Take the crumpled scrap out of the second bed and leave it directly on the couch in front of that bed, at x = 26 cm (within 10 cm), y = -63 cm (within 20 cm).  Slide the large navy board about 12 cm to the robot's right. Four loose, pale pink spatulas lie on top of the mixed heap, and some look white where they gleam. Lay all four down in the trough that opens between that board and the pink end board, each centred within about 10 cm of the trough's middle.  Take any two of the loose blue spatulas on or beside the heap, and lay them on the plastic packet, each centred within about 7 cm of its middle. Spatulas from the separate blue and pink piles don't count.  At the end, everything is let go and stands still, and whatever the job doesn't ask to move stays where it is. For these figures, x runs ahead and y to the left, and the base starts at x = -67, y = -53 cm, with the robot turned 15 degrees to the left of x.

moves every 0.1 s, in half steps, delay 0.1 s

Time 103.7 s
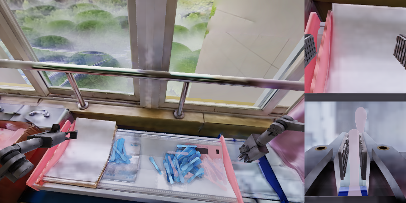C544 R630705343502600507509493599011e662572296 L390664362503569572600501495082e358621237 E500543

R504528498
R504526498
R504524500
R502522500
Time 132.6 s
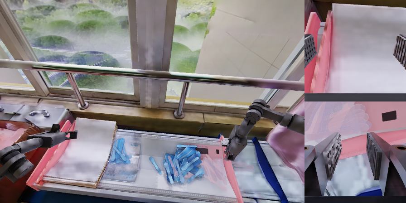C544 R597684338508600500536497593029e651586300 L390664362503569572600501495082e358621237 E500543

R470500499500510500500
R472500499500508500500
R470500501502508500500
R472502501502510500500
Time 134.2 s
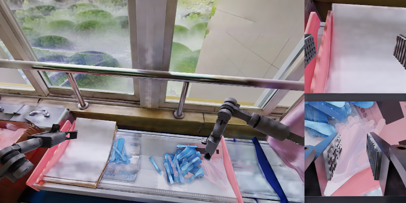C544 R574684338511599500561494579029e630598306 L390664362503569572600501495082e358621237 E500543

R470500499500510500500
R472500499500510498500
R470500499502508500500
R470502499502508500500
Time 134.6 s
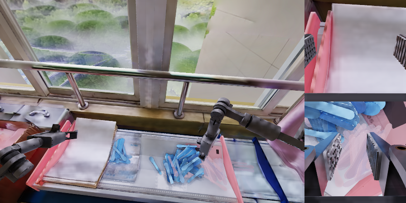C544 R568685338512599499566493574029e624600307 L390664362503569572600501495082e358621237 E500543

R472502499500510498500
R470500499500510500500
R470500499500508500500
R472500499500508498500
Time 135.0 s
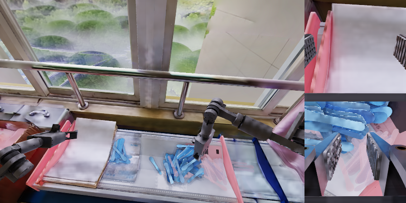C544 R561685337513599498572492569029e617602308 L390664362503569572600501495082e358621237 E500543

R470500499500510498500
R470502499500510500500
R470502499500508500500
R472500499502508500500
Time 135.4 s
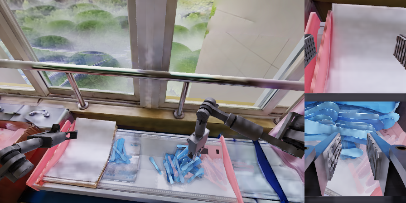C544 R556685337514599498576491564029e611603309 L390664362503569572600501495082e358621237 E500543

R472500499502510500500
R472500497500510498500
R470500499500508498500
R470500499500508500500
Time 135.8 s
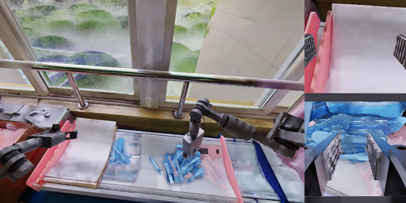C544 R550685337515599497581490558029e605605309 L390664362503569572600501495082e358621237 E500543

R472500499500510500500
R472502499500510500500
R470502499500508500500
R470500499502508498500
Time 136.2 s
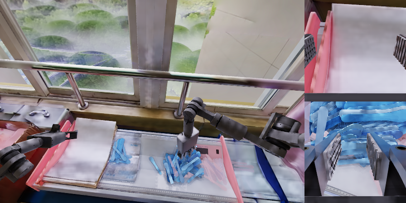C544 R544685337515599497585489552029e598605310 L390664362503569572600501495082e358621237 E500543

R472500499502510498500
R472500499500510500500
R470500499500508500500
R470500497500508498500
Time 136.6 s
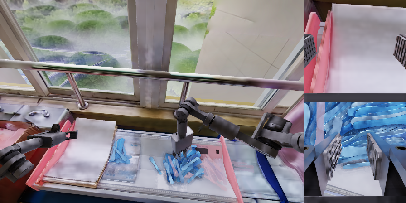C544 R538685337516599496588488545029e592605310 L390664362503569572600501495082e358621237 E500543

R470500497500510498500
R472500499500510500500
R474506499500510500500
R476510499500510498500
